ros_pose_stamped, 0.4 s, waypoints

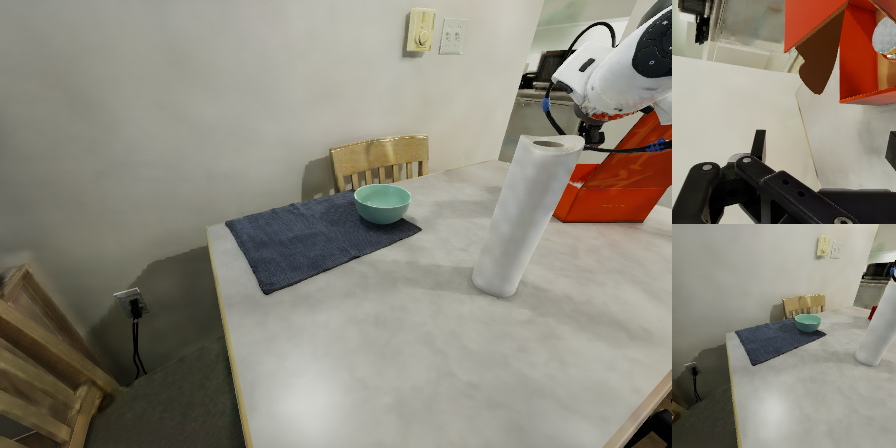R 554 -153 267, 49 -80 -36, -36 19 -91, 88. Camera 257 599 373, 77 -39 -51, -47 -88 -2
pose: {position: {x: 0.5545, y: -0.1527, z: 0.2674}, orientation: {x: -0.305, y: 0.765, z: -0.559, w: 0.097}}
gripper: {position: 0.0878}

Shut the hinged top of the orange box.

pose: {position: {x: 0.5308, y: -0.1932, z: 0.2707}, orientation: {x: -0.300, y: 0.767, z: -0.560, w: 0.094}}
